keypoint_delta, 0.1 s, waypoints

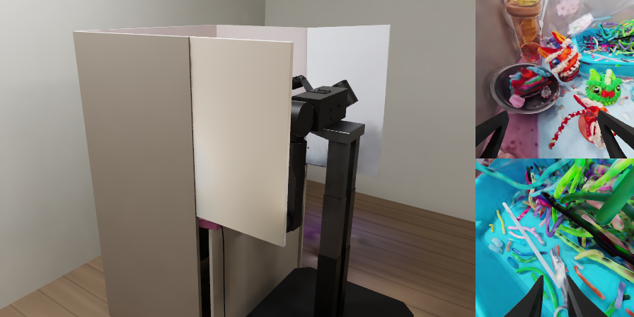R -186 742 2024, -69 70 -19, 4 29 96, 23. L -179 679 1648, -74 38 55, 60 -1 80, 99. Camera 798, 0 34 94, 100 0 0

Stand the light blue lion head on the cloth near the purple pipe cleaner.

R512468486496490486495499512
